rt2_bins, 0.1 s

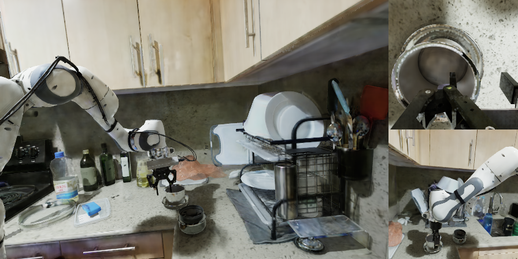R 607 136 76, 4 -3 -100, -86 50 -5, 59. Camera 80 -650 467, 69 72 -11, 71 -70 -7

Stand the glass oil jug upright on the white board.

0 131 139 142 133 126 131 1
